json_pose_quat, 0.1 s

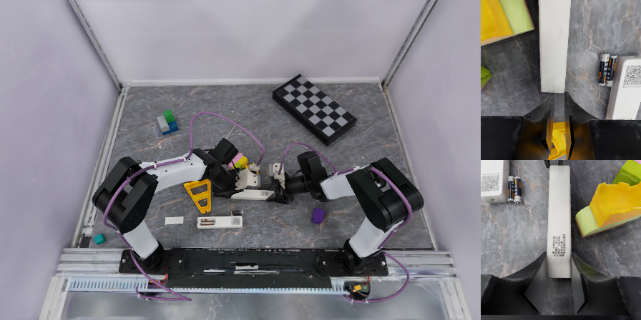R 224 -59 21, 3 89 -46, 100 -4 -2, 29. L 222 74 31, -3 -43 -90, -100 1 3, 11. Camera -161 7 953, 49 3 -87, 1 -100 -3
{"right": {"position": [0.224, -0.059, 0.021], "rotation": [0.366, -0.621, -0.588, -0.368], "gripper": 0.029}, "left": {"position": [0.222, 0.074, 0.031], "rotation": [0.167, 0.690, -0.689, 0.147], "gripper": 0.011}}

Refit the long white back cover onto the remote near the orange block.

{"right": {"position": [0.227, -0.058, 0.022], "rotation": [0.368, -0.617, -0.589, -0.370], "gripper": 0.027}, "left": {"position": [0.226, 0.067, 0.035], "rotation": [0.179, 0.683, -0.689, 0.164]}}
